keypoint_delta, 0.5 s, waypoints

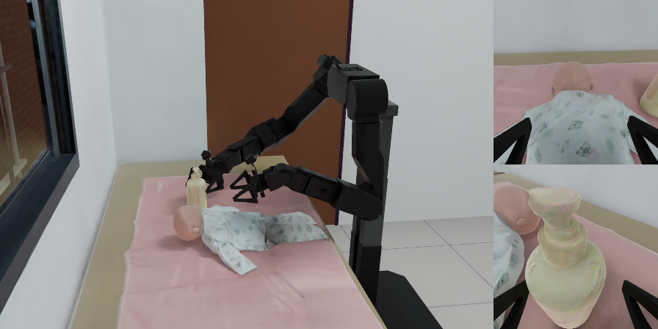R -184 742 1779, -57 35 -75, -79 1 61, 99. L -39 666 1556, -93 34 -12, -12 0 99, 99. Camera 832, 0 34 94, 100 0 0

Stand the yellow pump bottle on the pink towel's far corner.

R496501484501500499500498497
